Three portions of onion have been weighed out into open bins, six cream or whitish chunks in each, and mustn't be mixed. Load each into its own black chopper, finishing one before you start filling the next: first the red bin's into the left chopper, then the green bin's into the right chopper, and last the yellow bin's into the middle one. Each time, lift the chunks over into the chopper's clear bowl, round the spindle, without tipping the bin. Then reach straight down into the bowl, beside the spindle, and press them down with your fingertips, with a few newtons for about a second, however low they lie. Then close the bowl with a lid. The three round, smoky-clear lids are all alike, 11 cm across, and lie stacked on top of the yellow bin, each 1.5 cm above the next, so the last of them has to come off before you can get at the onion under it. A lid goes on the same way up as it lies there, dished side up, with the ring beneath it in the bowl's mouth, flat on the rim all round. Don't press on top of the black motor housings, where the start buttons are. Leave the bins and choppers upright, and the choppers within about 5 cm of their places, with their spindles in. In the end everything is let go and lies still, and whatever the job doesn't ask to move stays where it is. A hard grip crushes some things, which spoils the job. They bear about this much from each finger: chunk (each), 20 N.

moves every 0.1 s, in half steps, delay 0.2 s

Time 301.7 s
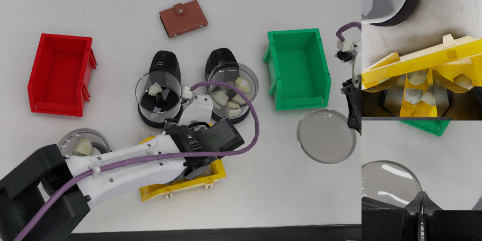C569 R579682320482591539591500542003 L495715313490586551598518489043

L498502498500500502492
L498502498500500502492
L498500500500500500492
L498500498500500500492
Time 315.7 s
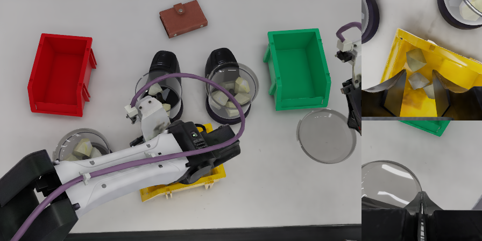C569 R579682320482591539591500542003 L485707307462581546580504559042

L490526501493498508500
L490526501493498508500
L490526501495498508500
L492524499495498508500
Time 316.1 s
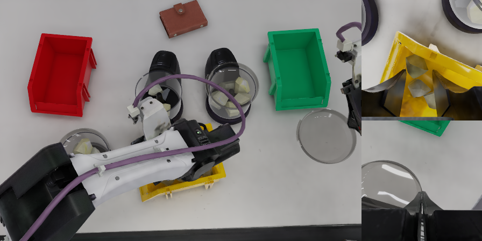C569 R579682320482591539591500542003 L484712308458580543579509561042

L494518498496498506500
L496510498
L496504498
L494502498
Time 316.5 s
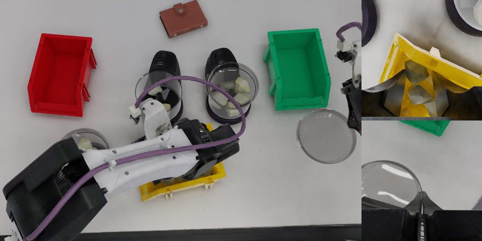C569 R579682320482591539591500542003 L483715308455580541578512561042

L494502498498500502495
L494502498498500502495
L494502498498500502492
L496502496498500502492
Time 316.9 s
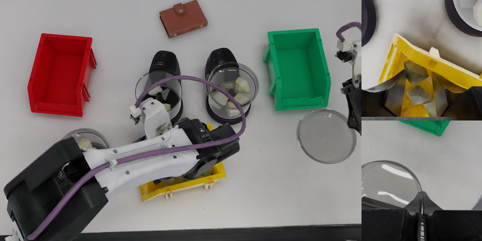C569 R579682320482591539591500542003 L483715308455580541578512561039

L496502496498500502492
L496502496498500502492
L496502496498500502495
L496502496498500502495
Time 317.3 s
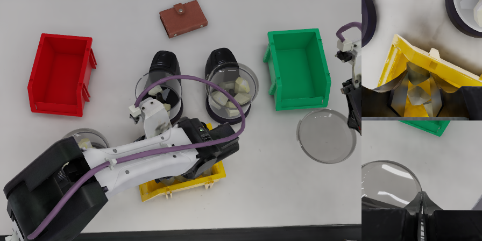C569 R579682320482591539591500542003 L483715309455580541578512561032

L496502496498500502506
L496502496
L496502496
L496502496
L496502496
L496502496
L496500496
L496502496
L496502496
L496500498
L496500498
L496500498
hold
L506490496502502498500
L514480497504504494500
L524456496509506487500
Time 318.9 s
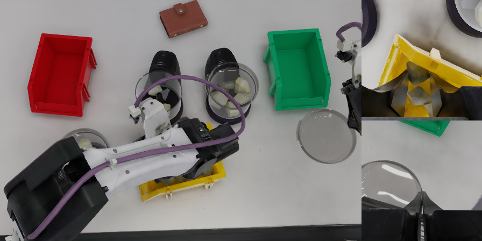C569 R579682320482591539591500542003 L483715308455580540578513561032

L535432492513508479500
L543396489518510469500
L551366489527514460500
L544334503521516461500
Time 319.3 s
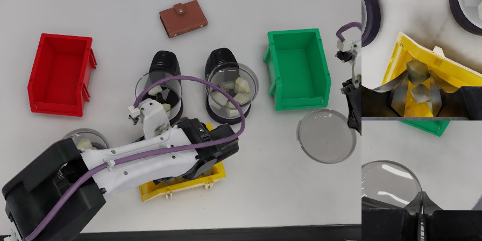C569 R579682320482591539591500542003 L483713307456580540578513561032

L531318514514518469500
L525358546494542470500
L516406567478566469500
L505450580474588468500
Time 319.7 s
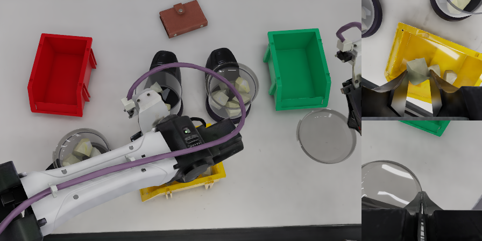C569 R579682320482591539591500542003 L489692306472584547584497555032

L522464590481606461500
L547462585501620454500
L557456584519628447500
L557450584540626446500
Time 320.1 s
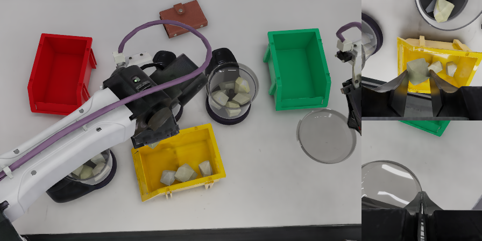C569 R579682320482591539591500542003 L484688316493594532596497529032

L553444586556624447500
L550438587573618451500
L550434589585614453500
L548430589597606456500
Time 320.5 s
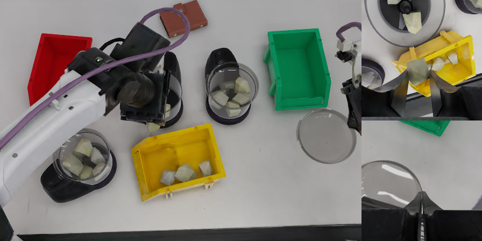C569 R579682320482591539591500542003 L485689324528592527595477478032

L548424591607602459500
L546420591613594459500
L544414589617590461500
L541426581605576465500
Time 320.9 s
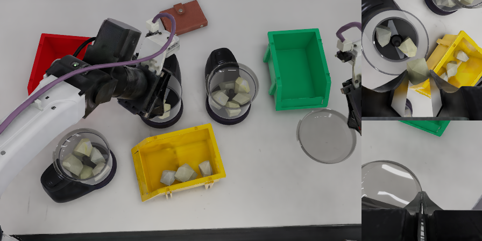C569 R579682320482591539591500542003 L486690332555578529570475433032

L539438573592564470500
L538450557570544476500
L535466542549530481500
L528470532535520486500
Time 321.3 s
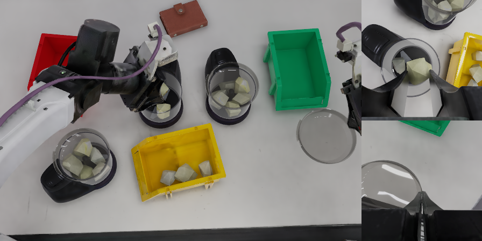C569 R579682320482591539591500542003 L488689339573561530543494410032

L522468526529514486500
L521462523527510486500
L518458525527506486500
L517460523525506488500
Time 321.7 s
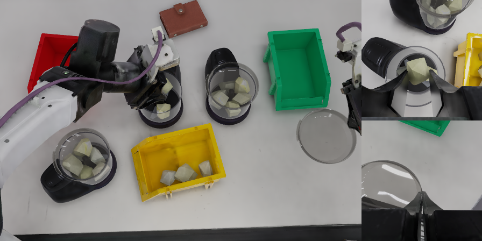C569 R579682320482591539591500542003 L490690341577558528535499406032

L517460523525506488500
L515460523523504489500
L513462521521504489500
L511466519519502491500
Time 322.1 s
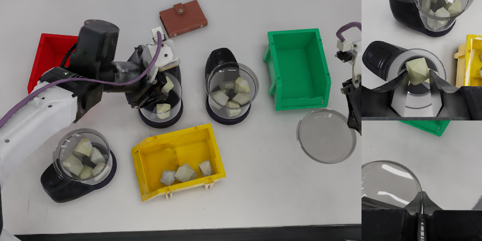C569 R579682320482591539591500542003 L491690341578555528533501406032

L507472516514500493500
L505476512512500495500
L501480508508498497500
L500486504
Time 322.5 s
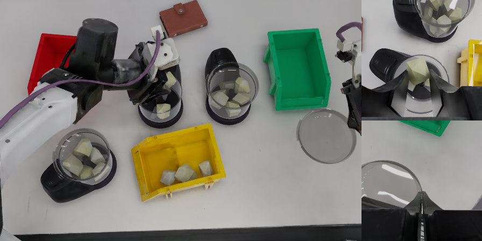C569 R579682320482591539591500542003 L492687343580551530532506405032

L498492500
hold
L498506498
L498508498
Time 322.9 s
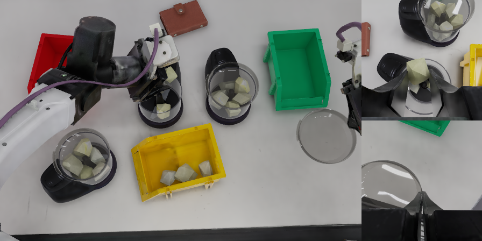C569 R579682320482591539591500542003 L492684344581548533532509406032

L498508498
L498506500
L498506500
L498504500
L500504500
L498504500
L498504500
L498516500494500504500
L498528500492500503500
L500538500490500505500
L502548502488500505500
L504560502486500507500
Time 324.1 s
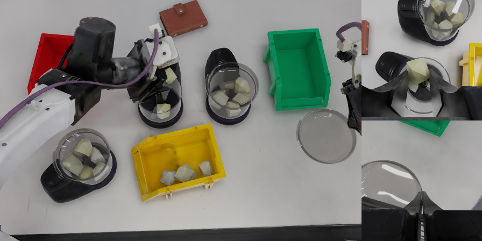C569 R579682320482591539591500542003 L492685344581549532533508406032

L506562502486502507500
L508558503486502507500
L510552503488502505500
L510544505490502505500
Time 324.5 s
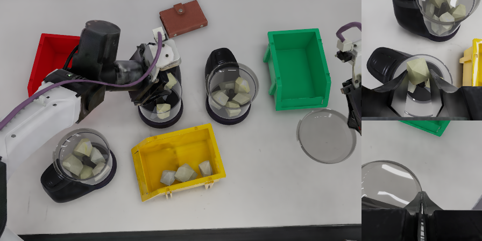C569 R579682320482591539591500542003 L492692344580553530533504406032

L512536507492502503500
L512524507494502502500
L512514507
L512510505496502502514
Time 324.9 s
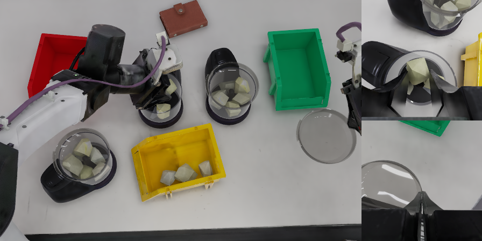C569 R579682320482591539591500542003 L492698344578556527533500406032

L512508505498502502508
L512508505498502502506
L512506505
L510504507
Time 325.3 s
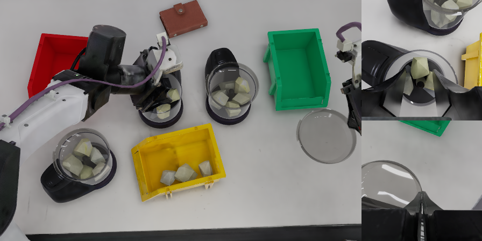C569 R579682320482591539591500542003 L492699344578556527533500406042

L508498505
L504500500
hold
hold
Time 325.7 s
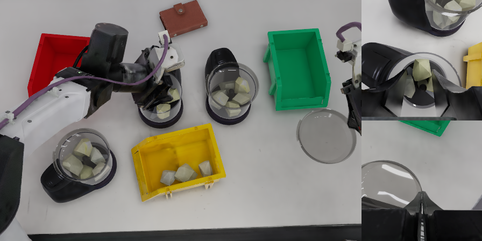C569 R579682320482591539591500542003 L492699345578557527533499406040

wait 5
L496484500504500498500
L492470499506500496500
L492426493512498493500
L493384488521498489500
L506380442497478492510
L517398399468458494510
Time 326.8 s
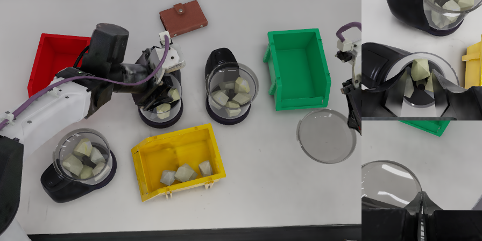C569 R579682320482591539591500542003 L493698344578557527533499406040

L528444353438438498507
L523492331418424501500
L507532332411412506500
L496550341413406510500
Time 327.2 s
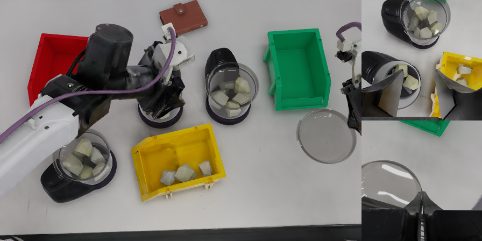C569 R579682320482591539591500542003 L499678331577555533544491411050

L485576397431422518500
L475598446448440523500
L467596488464458524500
L468592502474472522500
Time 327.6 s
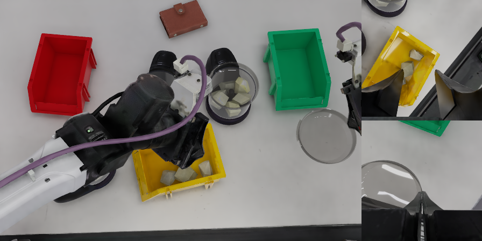C569 R579682320482591539591500542003 L504681307564570532569466436050

L474564498485484515500
L478536499491490509500
L480524499496492506500
L480522499496494506500
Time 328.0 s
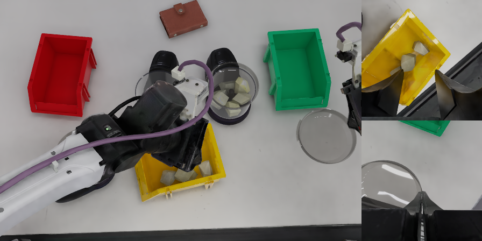C569 R579682320482591539591500542003 L503691307554579530579465449050

L480520499498494504500
L482520499498494504500
L482520499498494504500
L488510503
L494500506
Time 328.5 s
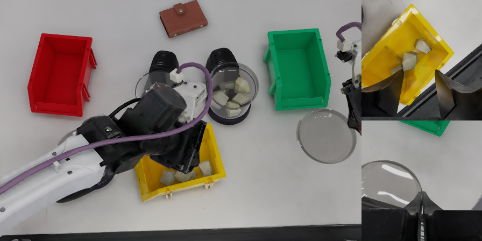C569 R579682320482591539591500542003 L501693306552580529580466450050

L500494506
L502494502
L504492502
L504492502
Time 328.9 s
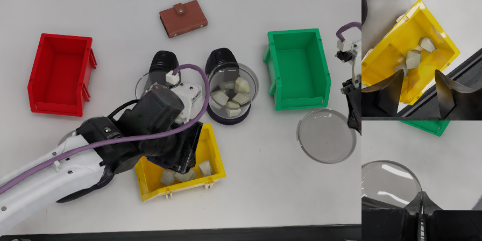C569 R579682320482591539591500542003 L500695306550581530581467452050

L504492502
L502492502
L502494500
L502496500
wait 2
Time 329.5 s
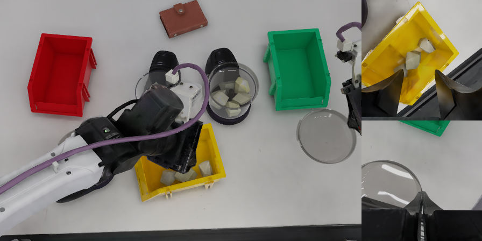C569 R579682320482591539591500542003 L500694306551580531581466452050

hold
L500518498496500506495
L502534496491502509495
L504564494485502515492
L507592490478502523495
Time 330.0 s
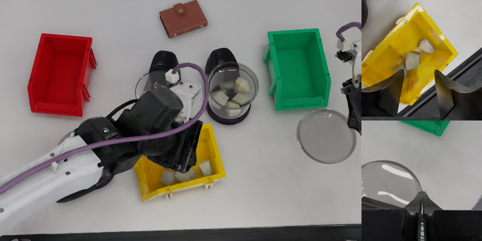C569 R579682320482591539591500542003 L500694306551580531581466452047

L507588490481502521500
L509566493485502515500
L512530499493502508500
L514510501
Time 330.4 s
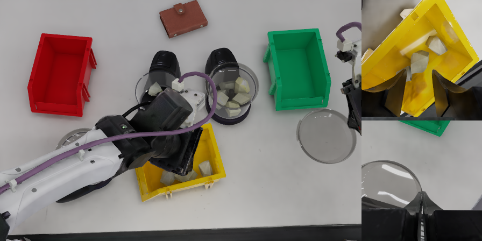C569 R579682320482591539591500542003 L499706305543587523584470455041

L514504501
L514502501
L514502501
L514500501
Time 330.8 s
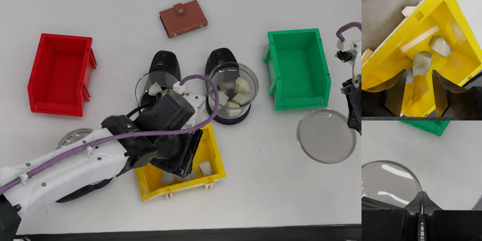C569 R579682320482591539591500542003 L499708305541588522585471456041

L514500501
L512496503
L506494502
hold
hold
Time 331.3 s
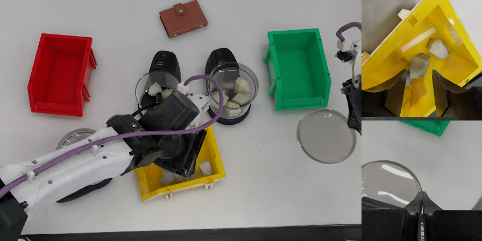C569 R579682320482591539591500542003 L501708305542588521584471455041

L496502498
L496502498
L496502498
L496502498
hold
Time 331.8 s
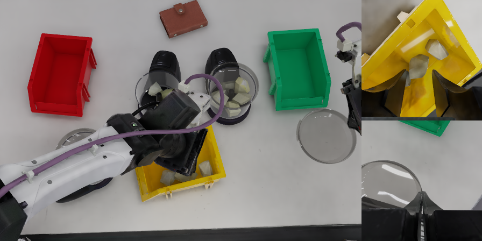C569 R579682320482591539591500542003 L501708306542588521584471455041

hold
hold
hold
L502506498
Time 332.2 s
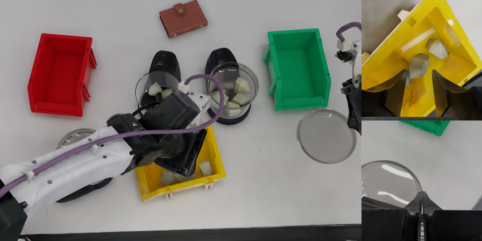C569 R579682320482591539591500542003 L501708305541589521584471455041

L504512498498502502500
L506520496496502504500
L508524495496502504500
L510522493496504504500
L510520493496504504500
L510516495
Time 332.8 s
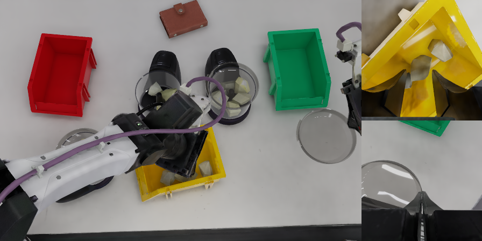C569 R579682320482591539591500542003 L501711305539590519585473455041

L508516495498502502500
L506510494
L506504496
L506504496
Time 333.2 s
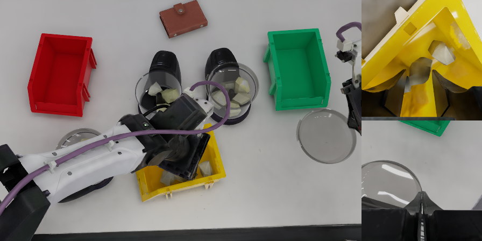C569 R579682320482591539591500542003 L501714304537591517585474455041

L506504496
L506504496500502500495
L506504496500502500495
L506504496500502500492
L502502498500502500492
L502500498500502500492
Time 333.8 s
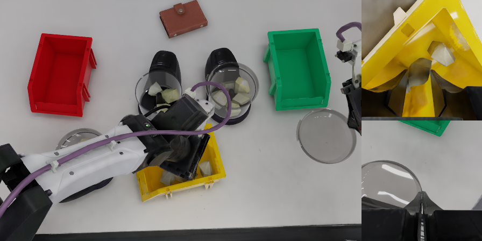C569 R579682320482591539591500542003 L502715304537592517585474455036

L500500500500500500492
L498500500500500500492
L498500500500500500495
L498500500500500500495
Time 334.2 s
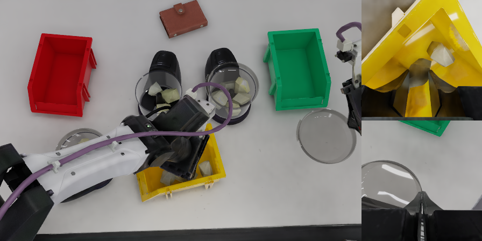C569 R579682320482591539591500542003 L502715304537592517585474455029

L498500500500500500506
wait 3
L498486506502498496500
L497474512504498494500
L493448516511496487500
L491418517515494481500
L491380517522494475500
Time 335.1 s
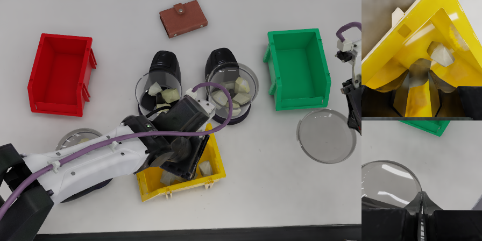C569 R579682320482591539591500542003 L502715304537591517585474455029

L485362513524494473500
L471362520515482487500
L460368531506470498500
L441402570499440512500
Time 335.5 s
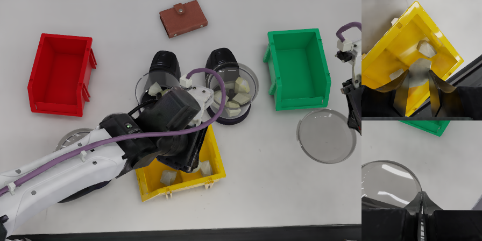C569 R579682320482591539591500542003 L503698306548584527582468452029

L423434599499414518500
L403470612498394524500
L392498617498384528500
L392500615504384526500
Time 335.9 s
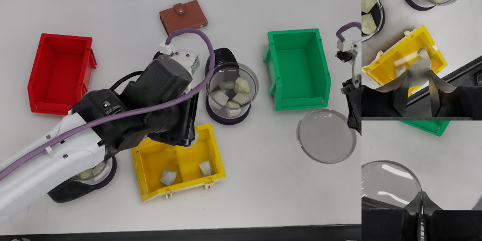C569 R579682320482591539591500542003 L499681316540582541591470472029

L396488618512386525500
L409496598513404523500
L421510579511422523500
L437528544503448520500
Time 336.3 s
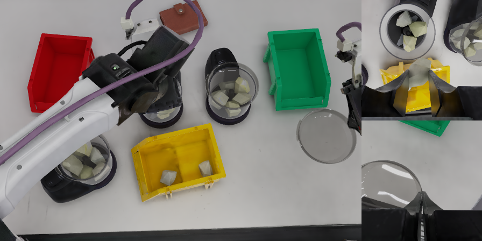C569 R579682320482591539591500542003 L488681333506585553596481521029

L451534521499466520500
L463516510499480514500
L469500510501486510500
L475488510504488506500
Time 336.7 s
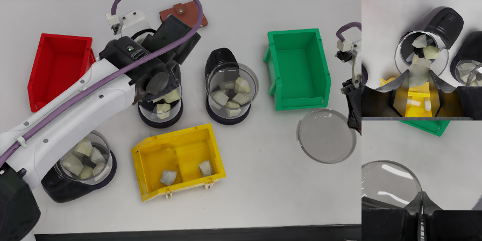C569 R579682320482591539591500542003 L483686340486584552590488542029

L475486510506490506500
L475490510504492506500
L475492508504492506500
L477494509502492506500
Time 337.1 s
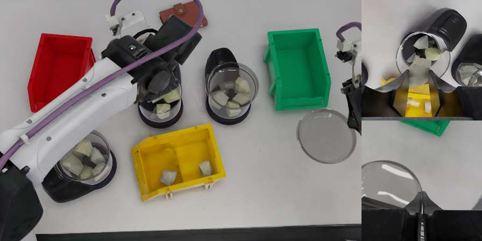C569 R579682320482591539591500542003 L482686340485584552589489544029

L484494507502494504500
L492496503
hold
hold
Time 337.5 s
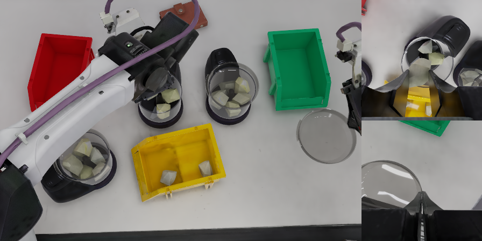C569 R579682320482591539591500542003 L479685341481583552588491547029

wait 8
L500512500498502502500
L498524502496502504500
L498534502494502506500
L496542504491500507500
L494544502491500507500
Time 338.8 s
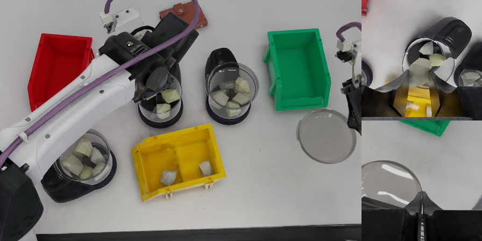C569 R579682320482591539591500542003 L479686341480583552588492548029

L492542501491500507500
L492534501492500505500
L492530501494500504500
L494522502
